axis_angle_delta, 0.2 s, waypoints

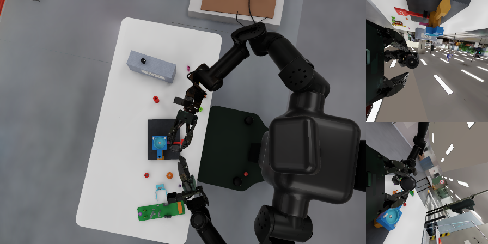R 388 69 217, 14 99 -9, 89 -16 -43, 47. L 366 116 200, 52 -78 34, -4 38 92, 74. Camera 368 57 1193, 2 -11 -99, -98 -22 1

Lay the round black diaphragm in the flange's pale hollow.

right gripper: 0.1
left position: 0.1 -0.1 0.0; rotation: -0.63 0.43 -0.65 0.4; gripper: 7.4
